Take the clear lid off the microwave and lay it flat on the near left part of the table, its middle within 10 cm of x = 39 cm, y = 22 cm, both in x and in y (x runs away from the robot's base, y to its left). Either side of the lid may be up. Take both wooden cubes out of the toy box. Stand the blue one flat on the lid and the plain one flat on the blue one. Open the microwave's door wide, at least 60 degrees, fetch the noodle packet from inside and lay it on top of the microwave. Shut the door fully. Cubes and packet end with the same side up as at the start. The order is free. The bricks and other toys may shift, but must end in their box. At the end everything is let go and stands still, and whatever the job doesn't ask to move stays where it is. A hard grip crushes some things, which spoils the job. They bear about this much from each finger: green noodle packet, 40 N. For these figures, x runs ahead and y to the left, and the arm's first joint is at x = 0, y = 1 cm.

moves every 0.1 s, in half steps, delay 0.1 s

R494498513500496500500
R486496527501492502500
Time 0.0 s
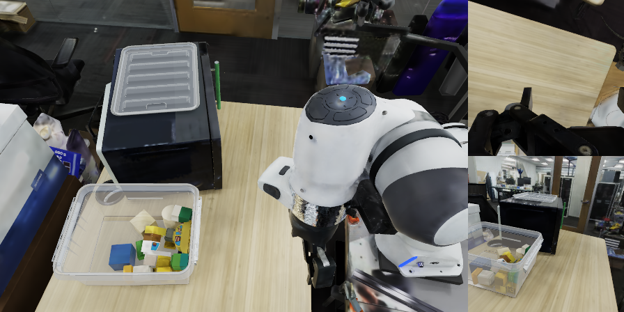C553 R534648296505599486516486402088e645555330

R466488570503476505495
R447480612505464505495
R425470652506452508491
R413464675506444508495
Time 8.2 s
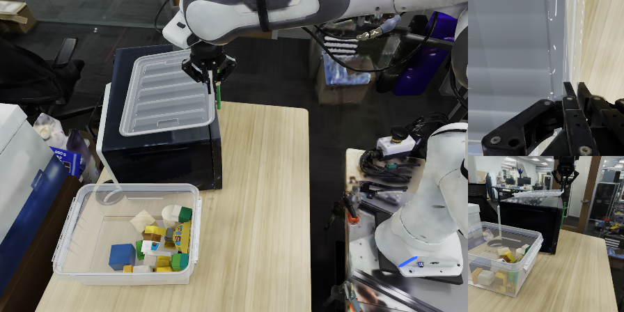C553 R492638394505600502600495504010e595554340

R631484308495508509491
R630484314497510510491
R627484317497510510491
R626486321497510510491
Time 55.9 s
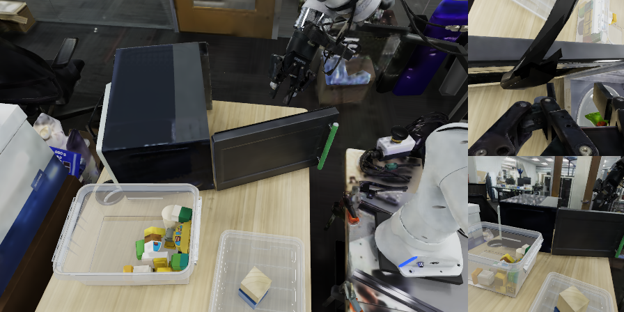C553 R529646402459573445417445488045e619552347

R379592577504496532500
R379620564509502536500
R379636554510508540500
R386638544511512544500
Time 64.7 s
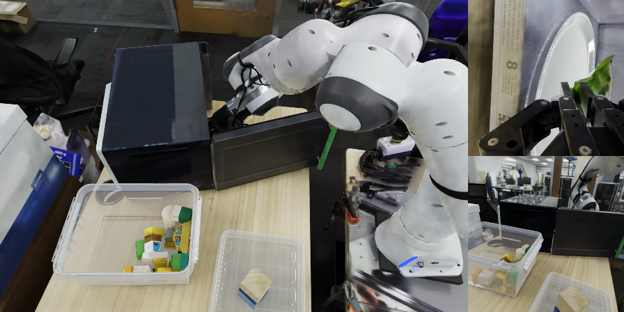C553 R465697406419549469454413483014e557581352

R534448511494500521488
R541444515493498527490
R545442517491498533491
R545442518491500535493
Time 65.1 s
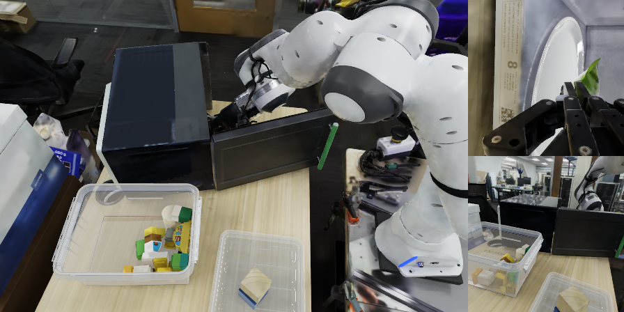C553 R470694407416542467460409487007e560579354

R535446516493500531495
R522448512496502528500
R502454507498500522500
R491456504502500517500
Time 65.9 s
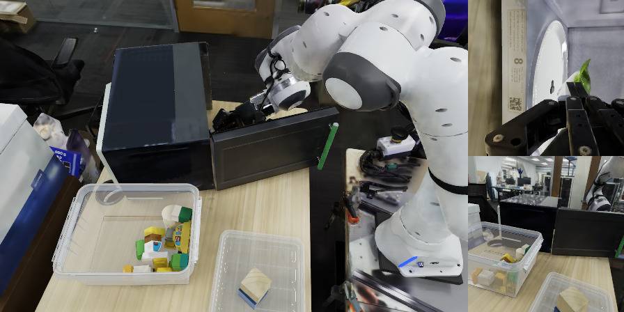C553 R478690409411530465471405491004e563578359

R486468505501500511497
R492478506500500506497
R496488505
hold
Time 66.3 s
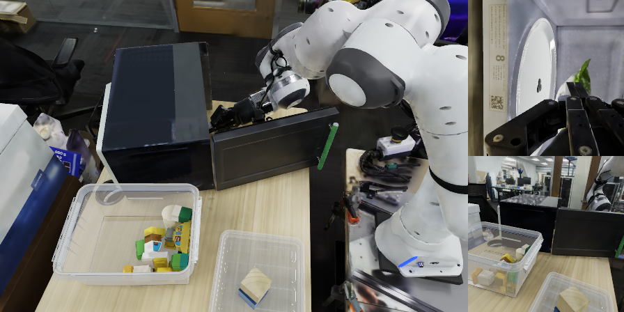C553 R476685410410526465476403491004e564577359

hold
R499506498
R499506498
R500506500
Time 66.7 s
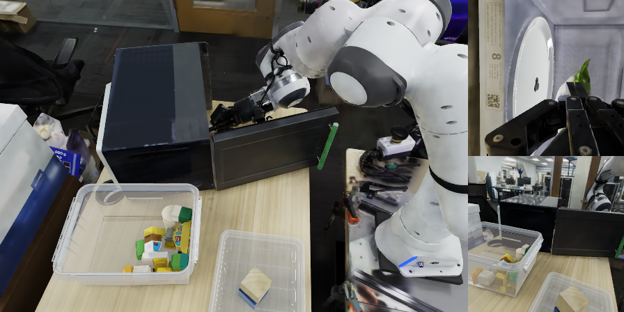C553 R476685410410525465476403491004e564577360

R500506500
R499506502
R499506502
R499506502
R499506502
R499506502
R499506502
R499504502
hold
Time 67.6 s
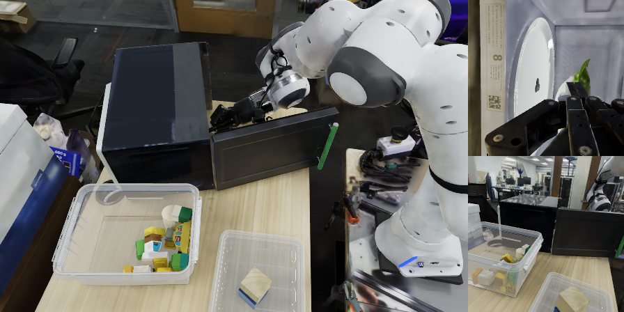C553 R476685410410526465476403491003e564577360

hold
hold
hold
hold
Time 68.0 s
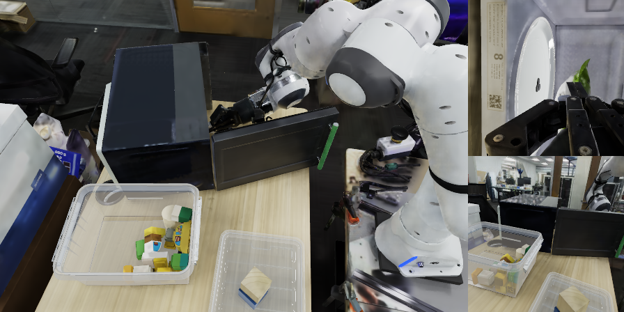C553 R476686410410526465476403491003e564577360

hold
R523494506
R542490512
R587476524
R621462529
R653448531
R668436529499502504498
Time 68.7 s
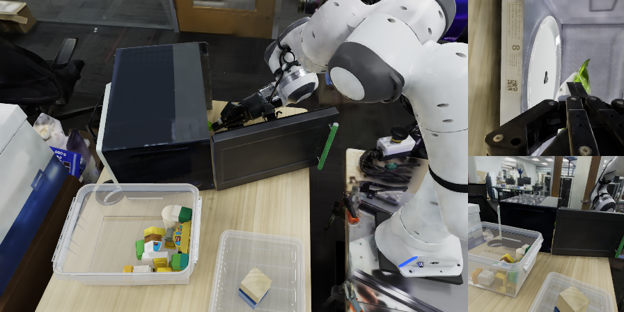C553 R487686415411529464473404490003e567576362

R674428525
R671424518501502504498
R656406512501502504498
R640392505501502502498
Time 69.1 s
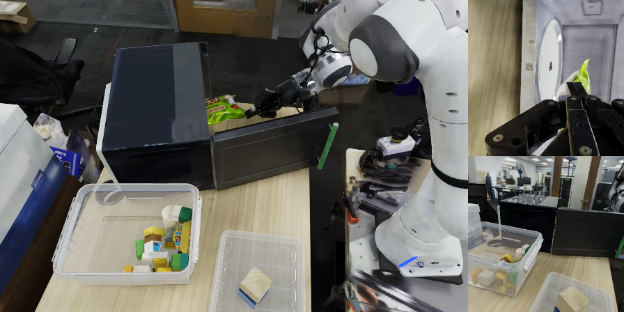C553 R514679423411530465471405490003e577570366

R601358494
R566330485500502506498
R518310474498502508498
R485304465496502505498
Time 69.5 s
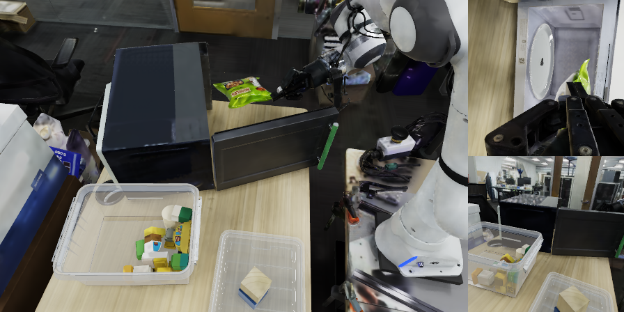C553 R530662427412532465471405488003e592561362

R438328452496502507498
R406354441496502507498
R371404434494502507498
R347444429495502505498
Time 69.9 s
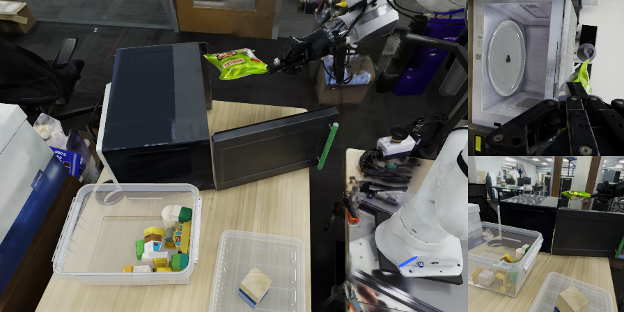C553 R522637425411530466473404487003e608553351

R336474434492502506498
R336494441493502504498
R351502455493504504498
R361506470495504503498
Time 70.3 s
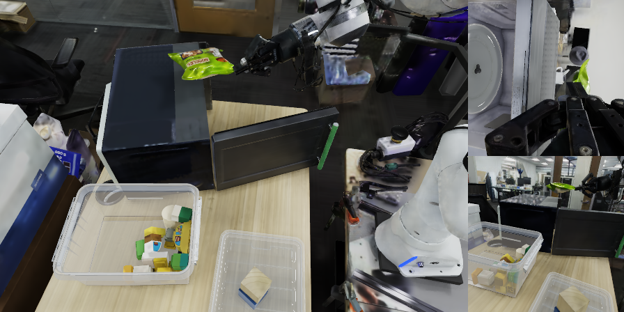C553 R496632413410526464477403489003e605553348

R379512479496504501498
R390518484
R410528488
R424536490
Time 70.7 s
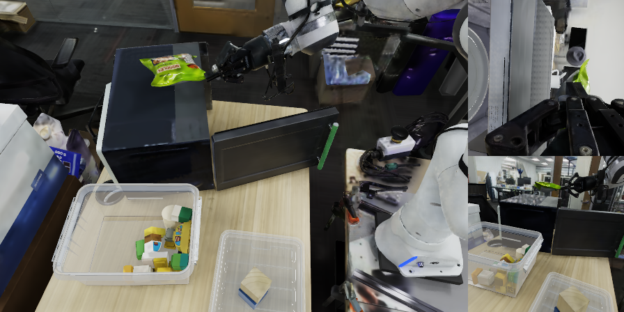C553 R481633409410525464478403489003e597554348

R443540495
R457540499
R468536502
R477530502
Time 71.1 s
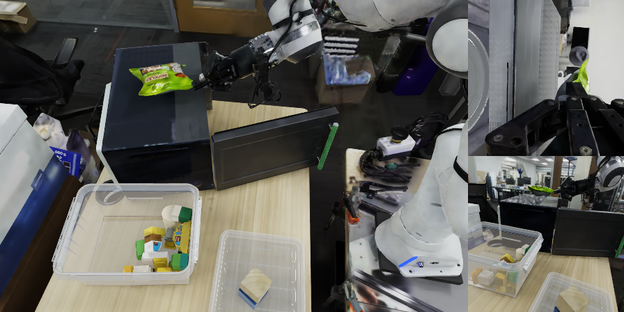C553 R474639408410525464476403491003e590557349

R483518502
R485508500
R490506497
R490506497
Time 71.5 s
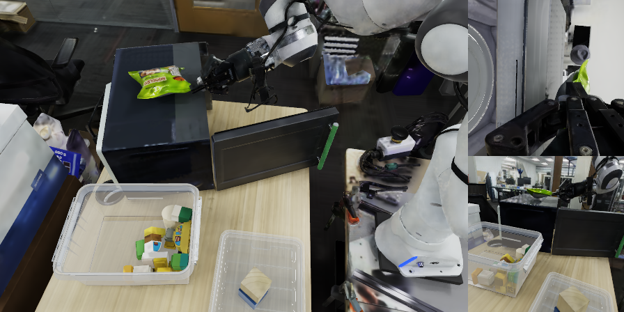C553 R472642408410526465476403491003e588558349

R490506497
R490506497
R493504496
R495504496
hold
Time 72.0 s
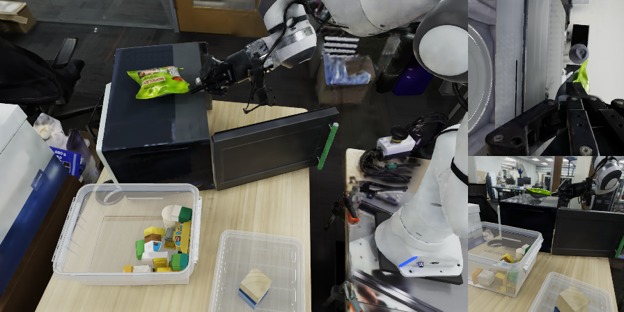C553 R471642408409524465477403491003e587558350

hold
hold
hold
R500500500500500500536
R498500501500500500536
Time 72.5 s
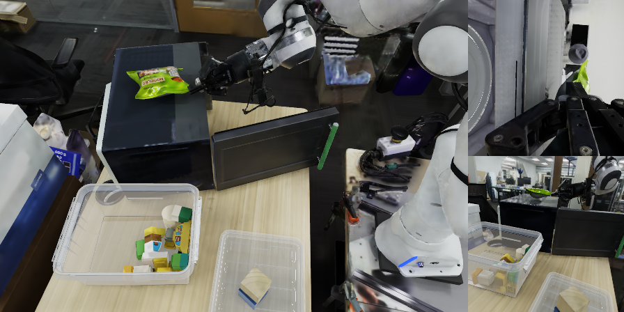C553 R471642408409524465477403491005e587558350

R518498509500500500532
R539494517500500500524
R561492521500500500515
R580488520500500500507
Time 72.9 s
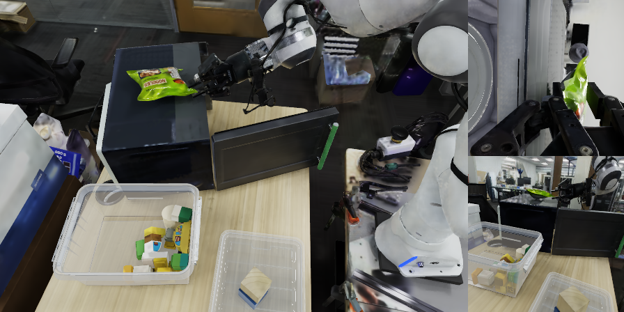C553 R472643409409525466477403491035e587558350

R606480500501502488494
R624470478504504476494
R649456447509508461489
R669444422509514451492
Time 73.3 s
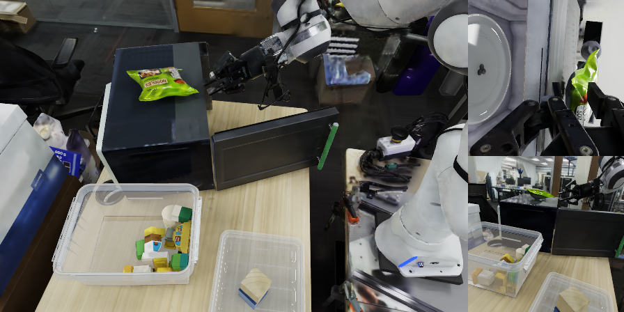C553 R484645413412535468467406488032e596556348

R673442390510516447486
R670446364512518447492
R653462351514518450489
R640480354515518452494
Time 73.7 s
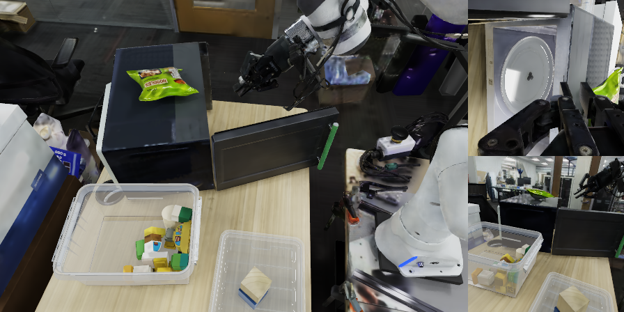C553 R508638398427565477437424485016e628552334

R621498369514516456491
R608510386513516460495
R591520409512516464493
R581528423509516465500
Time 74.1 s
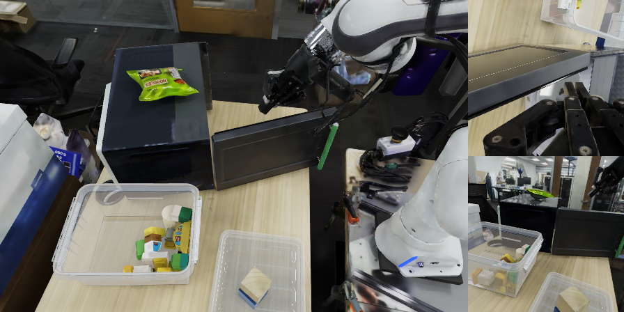C553 R519637382440579485423438484006e646556317

R567532444508514471500
R557536460507512475500
R550560470505508483500
R546582475503506488500
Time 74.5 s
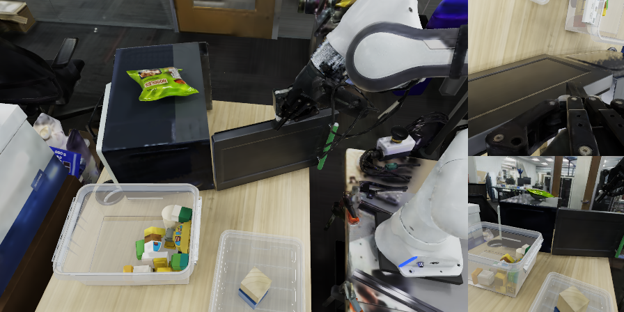C553 R526641372450586491415449485002e651560307

R541598488502506492498
R530602496501504496498e487490509
R527586514e477484515
R526570532
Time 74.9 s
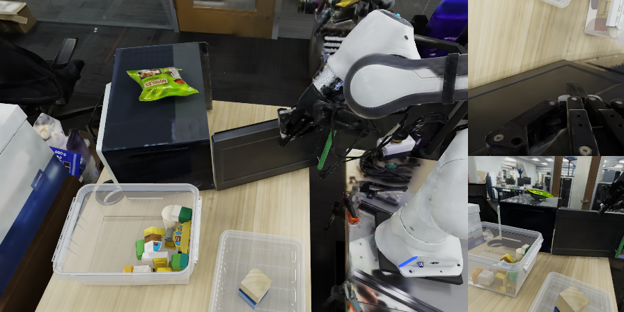C553 R530654370453588492413452487002e650561307

R533542569
R539520600
R530508639
R519504667
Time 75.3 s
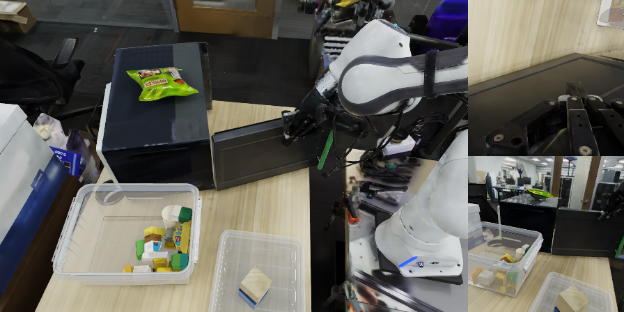C553 R535659381452587493414451488002e644557312

R499506684
R484512701500498494498
R462516701500498492498
R442520696498496491498
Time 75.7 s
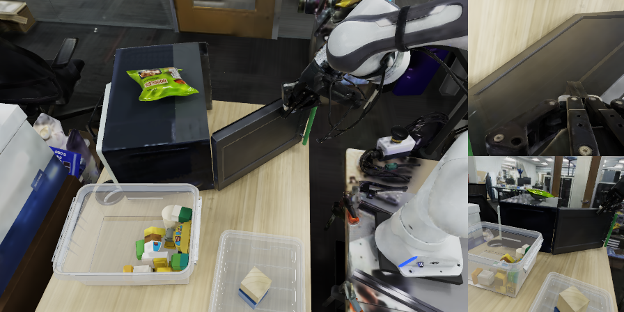C553 R534658404450587495414450488002e633552323

R416520678496496493498
R398520667495494495498
R386518645495494495498
R382514627497496497498
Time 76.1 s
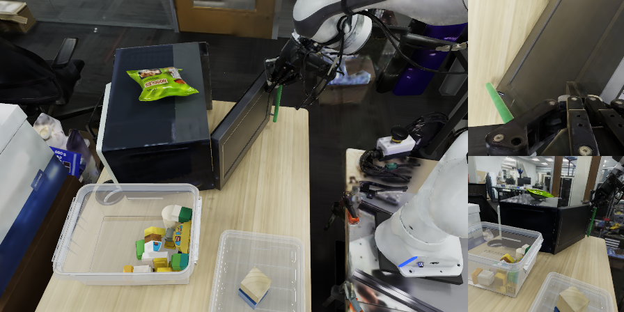C553 R522659431452588495413452488002e610552342

R387512602
R396506584
R412502563
R422498549
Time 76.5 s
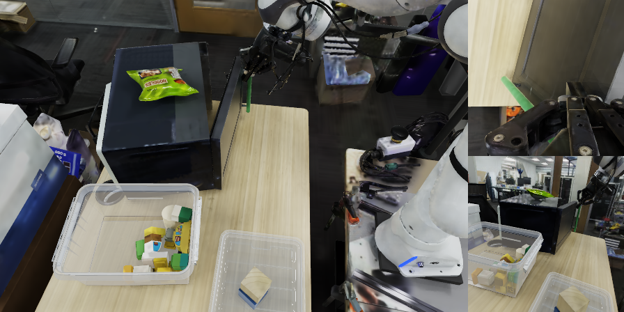C553 R506661444453588494413453486002e594557353

R441496536
R453494527
R472494517
R487492511
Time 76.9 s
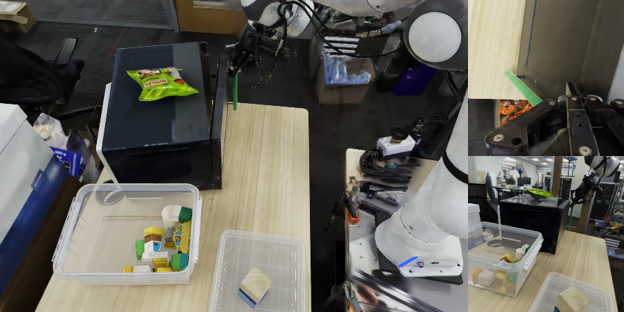C553 R498661448453588494413453485002e588560358

R496492505
R501490502
R503492503
R505494504
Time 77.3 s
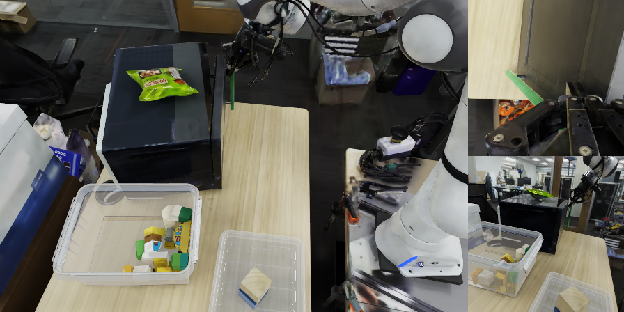C553 R496661449453588493413453486002e587561359

R506498502
R504500501
hold
hold
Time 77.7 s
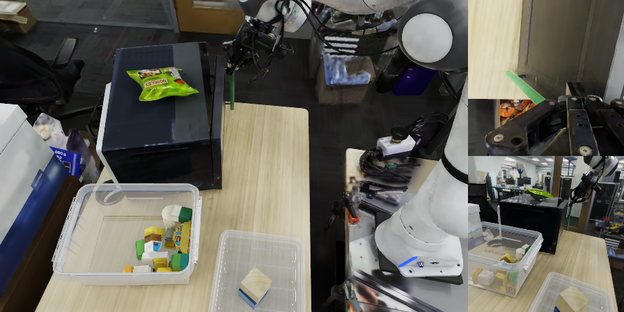C553 R497660449453588493413452488002e587561359

hold
R485504502
R466506501
R456506502
R446506500
R446504500
R445502497
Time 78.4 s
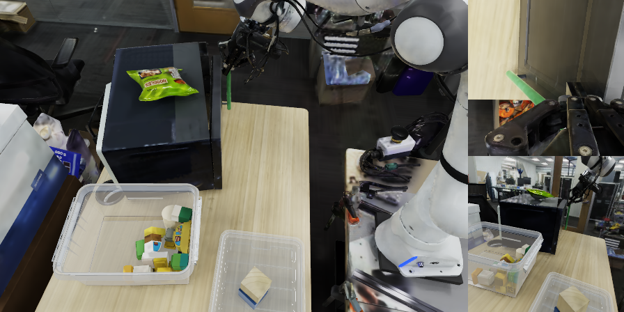C553 R494661450453588493413453488002e585563360

R438500498
R438498498
R433498496
R427498495
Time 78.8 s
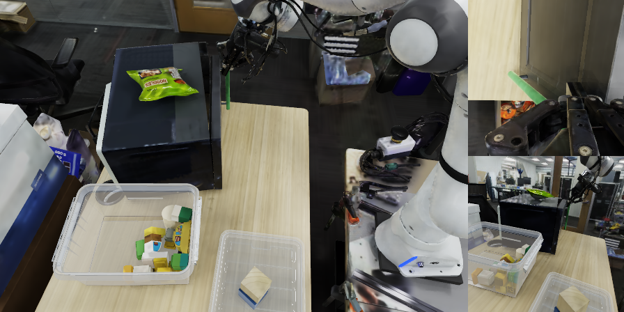C553 R493661450455589492412454489002e584564361

R425496494
R427496495
R431496494
R438496493
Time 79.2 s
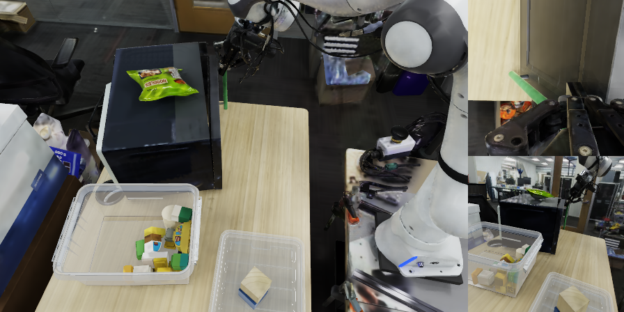C553 R489661450455589492412454488002e582565361

R444496493
R463498498
R481496503e491506502
R477496502
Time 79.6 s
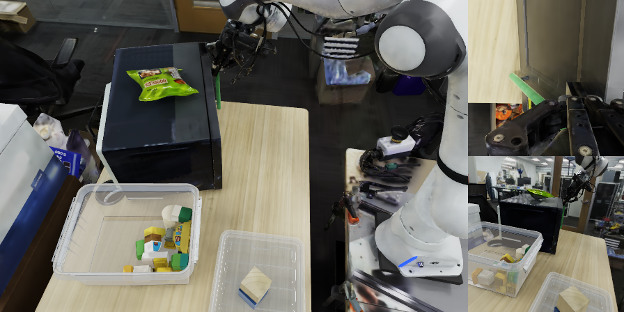C553 R485661449455589492412454487002e580566362

R473496501
R500500500500500500498
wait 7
R522490494499500502514
R546480490501500502508
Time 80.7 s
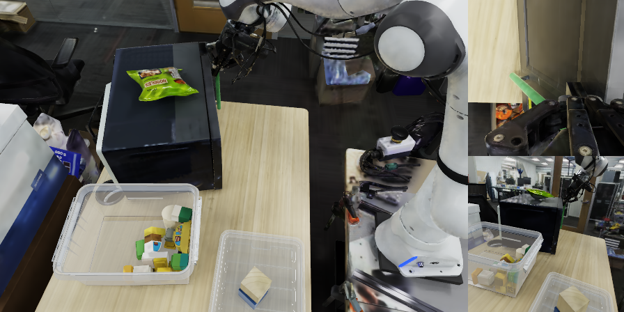C553 R485661449455589492412454487004e580566361

R580450480501500502523
R609422466503498505515
R614406456503496505525
R611404450501494502516
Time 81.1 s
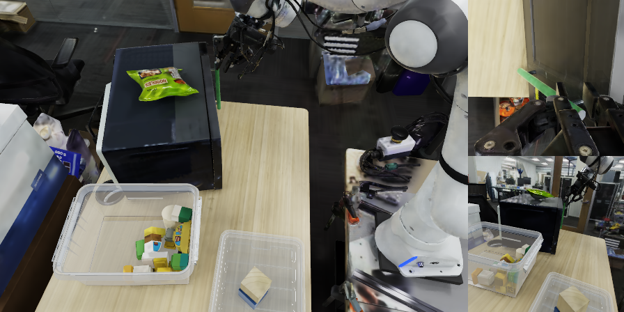C553 R492656450454588493412453490028e585563359

R588422450502494501513
R570446455501494498505
R551474464
R538494473
